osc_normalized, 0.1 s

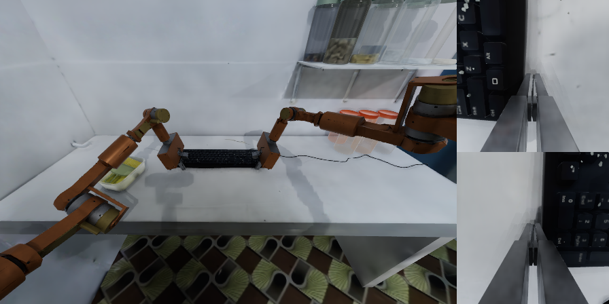R 934 -144 20, 6 26 -96, 100 -1 6, 0. L 939 217 15, 6 -26 -96, -100 0 -7, 0. Base. Camera 366 2 506, 82 -1 -57, -1 -100 0

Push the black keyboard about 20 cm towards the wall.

[0.000, 0.000, 0.000, 0.000, 0.000, 0.000, 1.00, 0.000, 0.000, 0.000, 0.000, 0.000, 0.000, 1.00, 0.000, 0.000, 0.000]
